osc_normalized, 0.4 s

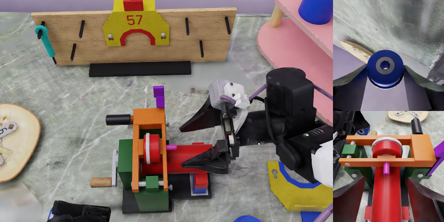R 252 -41 167, -5 99 -16, 100 5 -1, 68. L 137 203 65, 50 22 -84, -86 19 -47, 58. Camera 5 -10 706, 51 1 -86, 1 -100 -1

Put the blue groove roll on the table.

[0.000, 0.000, 0.000, 0.000, 0.000, 0.000, -0.58, -0.006, -0.052, -0.101, 0.073, 0.021, -0.045, -0.04]
